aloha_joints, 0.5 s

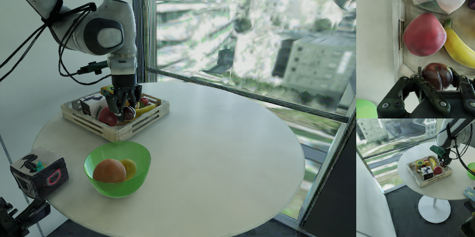R joints 28 32 -19 -112 16 142 87, 609 94 62, 0 1 -100, 100 5 0, 54. Camera 153 -404 430, 73 47 -49, 56 -83 4
[0.482, 0.560, -0.334, -1.958, 0.286, 2.472, 1.519, 0.62]

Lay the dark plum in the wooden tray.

[0.476, 0.660, -0.326, -1.887, 0.315, 2.490, 1.545, 0.16]
